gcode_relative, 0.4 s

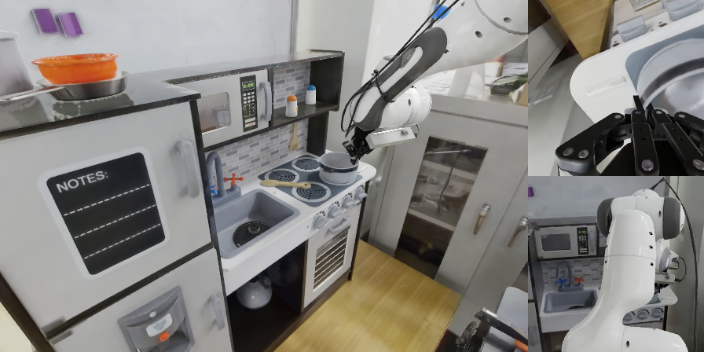R 652 -317 49, 30 -15 -94, 43 90 0, 6. Camera 238 455 458, 65 -58 -49, -68 -74 -3

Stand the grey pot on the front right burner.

G91 G1 X1.2 Y-0.7 Z0.5 A0.0 B0.0 C0.0 S36.2
